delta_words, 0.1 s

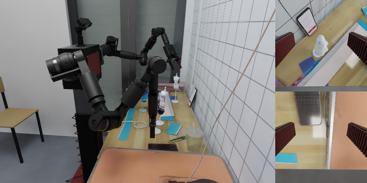R 76 504 776, 2 100 0, -10 0 -100, 86. L 331 338 1463, 34 85 -41, -77 0 -64, 86. Camera 640, 0 34 94, 100 0 0

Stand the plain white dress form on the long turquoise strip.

R right 0 tipaway 0 L left 3 down 36 away 1 tipaway 0
